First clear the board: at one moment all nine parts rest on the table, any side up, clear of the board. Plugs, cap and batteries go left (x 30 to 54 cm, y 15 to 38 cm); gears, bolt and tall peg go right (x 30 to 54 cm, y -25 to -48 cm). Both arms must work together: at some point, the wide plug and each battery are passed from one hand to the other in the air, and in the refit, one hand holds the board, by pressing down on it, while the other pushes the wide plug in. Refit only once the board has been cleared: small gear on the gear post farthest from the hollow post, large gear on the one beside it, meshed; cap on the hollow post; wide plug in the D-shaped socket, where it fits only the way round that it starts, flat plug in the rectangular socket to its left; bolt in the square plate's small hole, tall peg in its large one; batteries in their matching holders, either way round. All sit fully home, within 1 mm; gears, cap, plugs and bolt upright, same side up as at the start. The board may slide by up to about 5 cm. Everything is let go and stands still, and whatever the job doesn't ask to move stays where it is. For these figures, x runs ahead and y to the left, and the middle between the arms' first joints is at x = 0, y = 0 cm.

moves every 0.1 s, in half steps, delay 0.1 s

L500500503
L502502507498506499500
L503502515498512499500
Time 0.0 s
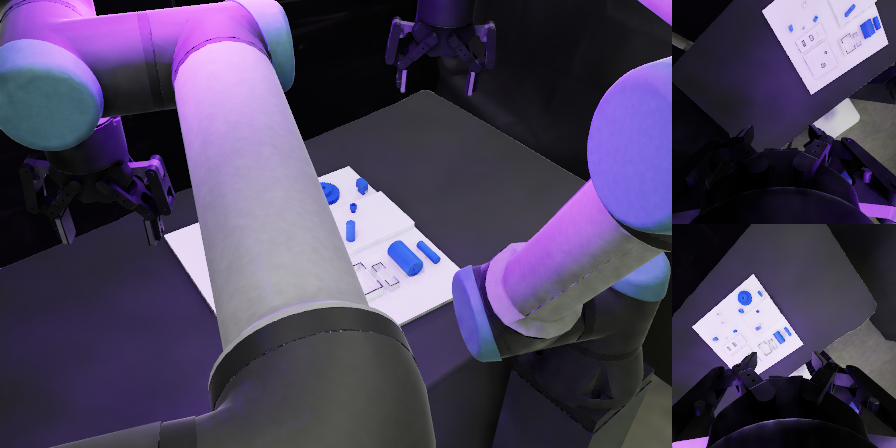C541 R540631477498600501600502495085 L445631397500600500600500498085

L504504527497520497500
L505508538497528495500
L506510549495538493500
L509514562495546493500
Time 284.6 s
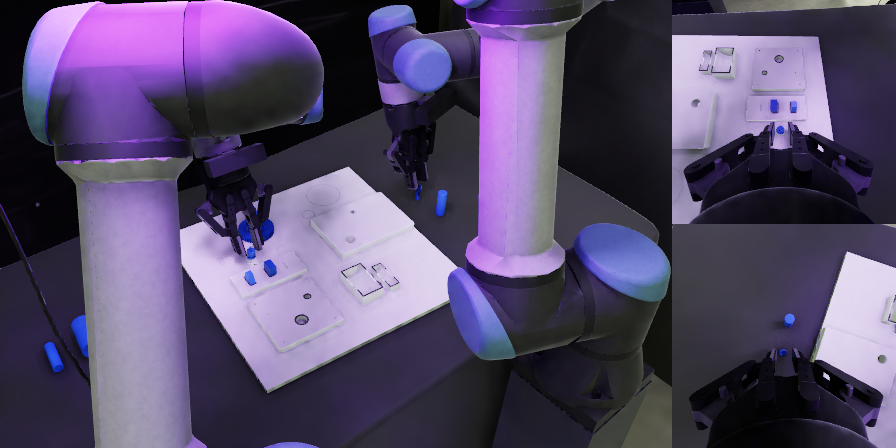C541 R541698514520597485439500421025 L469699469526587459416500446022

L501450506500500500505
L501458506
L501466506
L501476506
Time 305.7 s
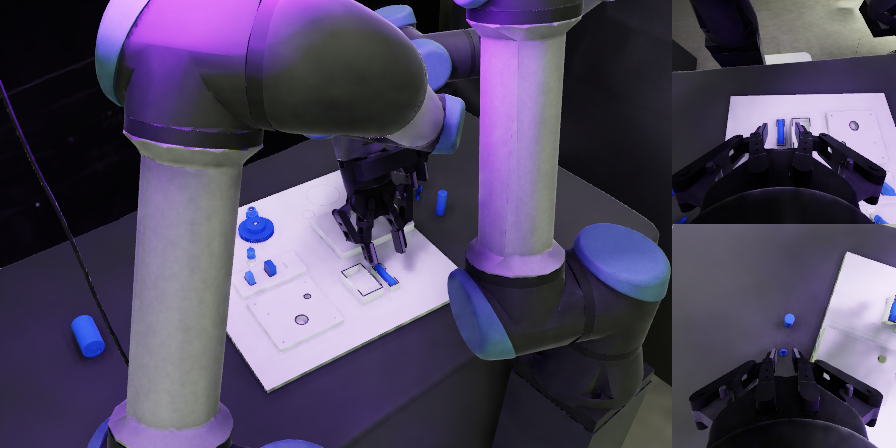C541 R541698514520597485439500421025 L525693458525587459415500447043

hold
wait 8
L482504500
L428506508502500501500
L351510514503498503500
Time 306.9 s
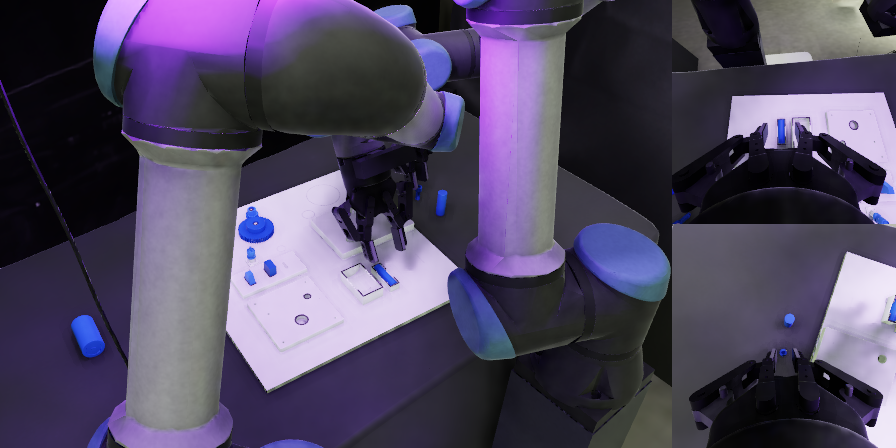C541 R541698514520597485439500421025 L523692459526588459415500447043

L261512510505498504500
L287510506
L225512488
L290508485
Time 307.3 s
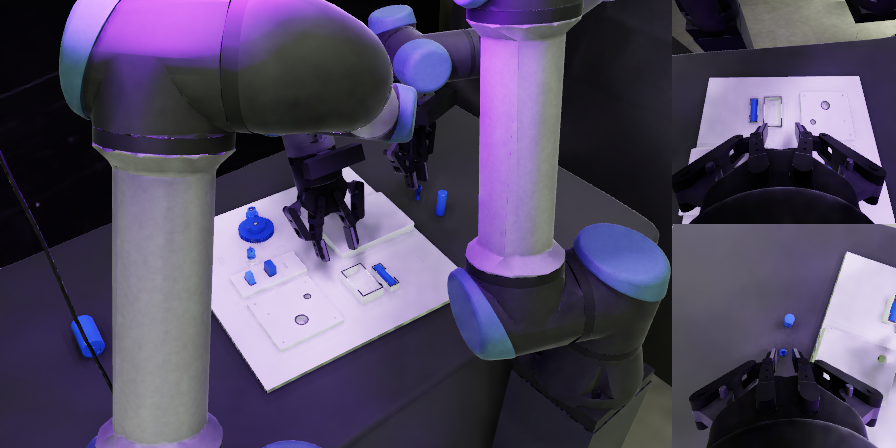C541 R541698514520597485439500421025 L499693460525589461416500446043

L229510458503500503500
L290506462
L232506429
L294504439
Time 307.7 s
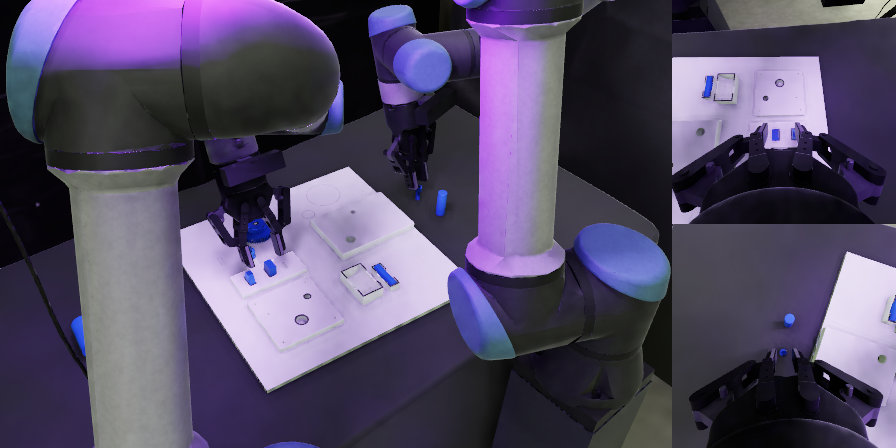C541 R541698514520597485439500421025 L470694457524589462416500446043

L246504402497500500500
L307504419
L274502384
L268502360494500498500
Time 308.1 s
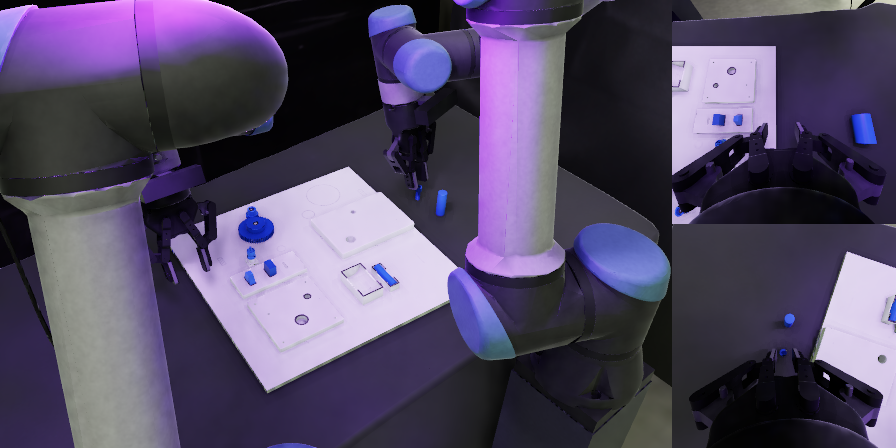C541 R541698514520597485439500421025 L443695447524589462416500446043

L315500381
L329500377
L371498402
L411500429
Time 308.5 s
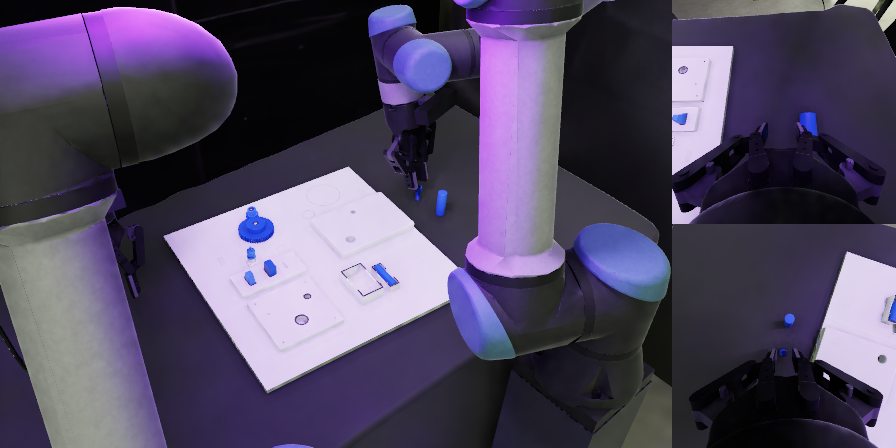C541 R541698514520597485439500421025 L420695432525588460416500446043

L446500455
L471500476
L486500489
L492500494
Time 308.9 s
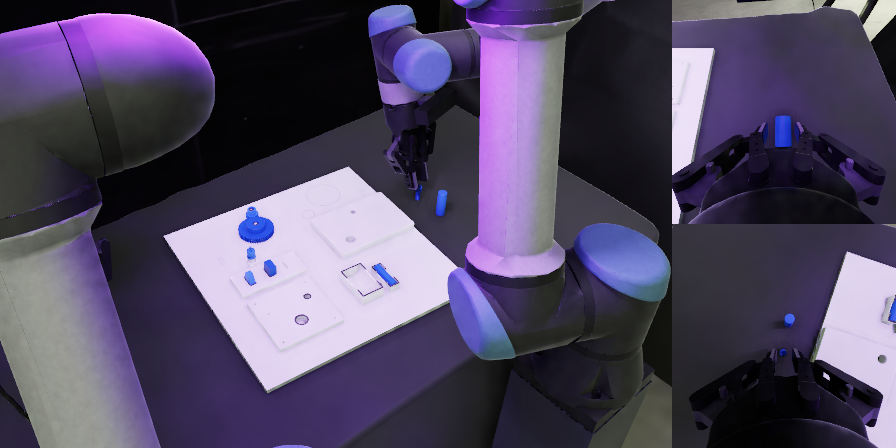C541 R541698514520597485439500421025 L414695427525588460416500446043

L497500497
hold
hold
hold
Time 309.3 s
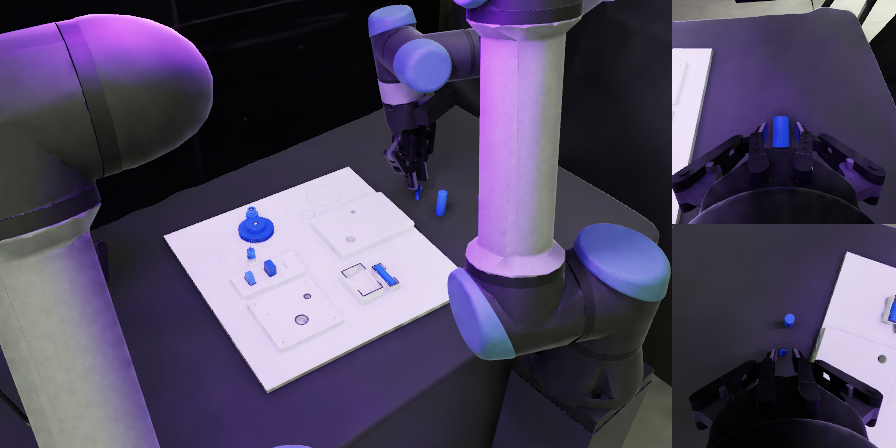C541 R541698514520597485439500421025 L413695426525588460416499446043

hold
L502516501
L503546500498502499500
L504560498
L505554497
L505540497
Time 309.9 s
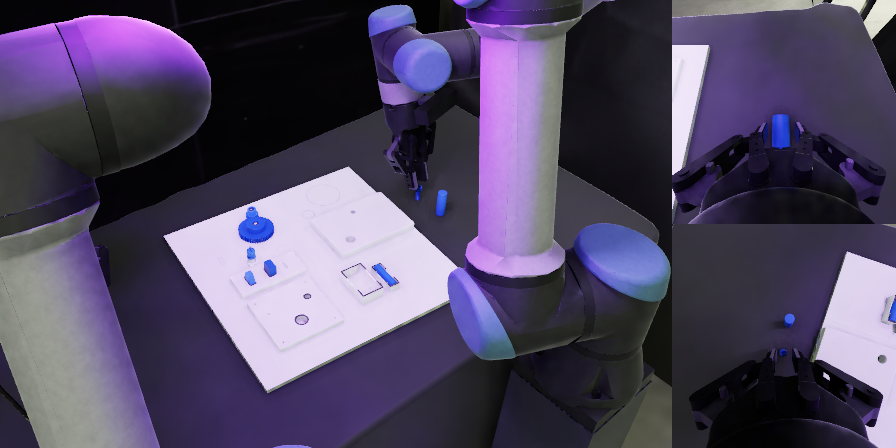C541 R541698514520597485439500421025 L413699426525588459415500447043

L504524495
L503512497
L503506497
hold
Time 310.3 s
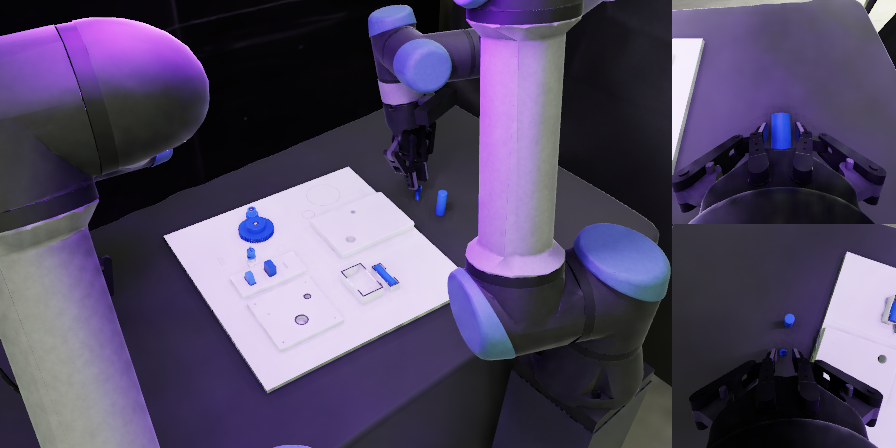C541 R541698514520597485439500421025 L413702426525588459415500447043

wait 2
L500496500
L500496500
L499496502
L499496502
L499496502
L499496502
L497496503
L497496503
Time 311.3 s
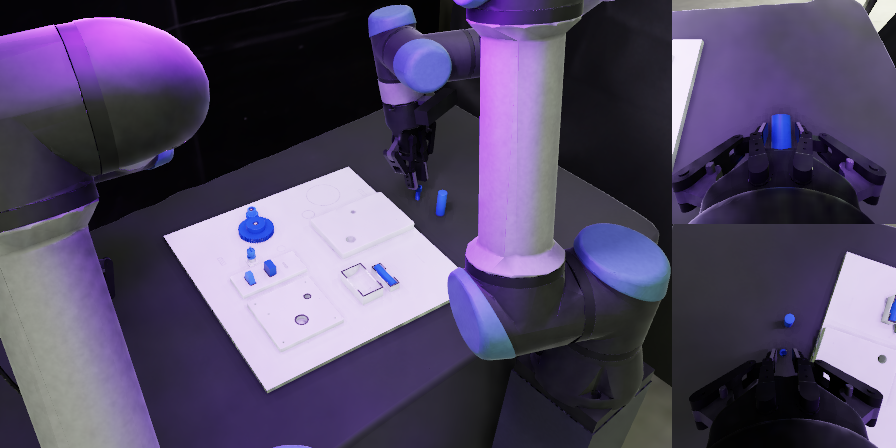C541 R541698514520597485439500421025 L414702426525587459415500447043

L499498502
hold
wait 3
L500502500500500500460
L500502500500500500460
